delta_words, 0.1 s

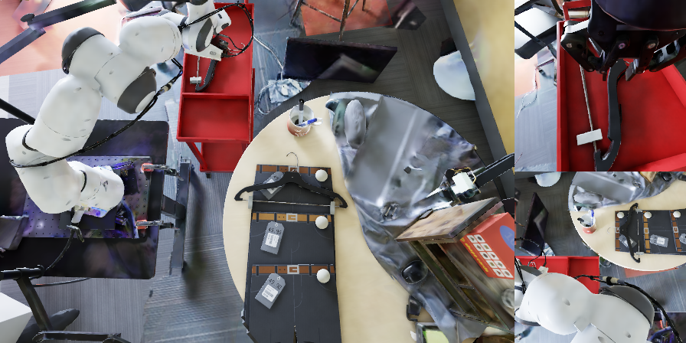R -179 1168 796, 1 100 9, 97 1 -25, 44. Camera 1197, 0 97 24, 100 0 0

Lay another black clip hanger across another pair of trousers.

R left 4 down 17 near 3 ccw 1 tipright 1 open 1
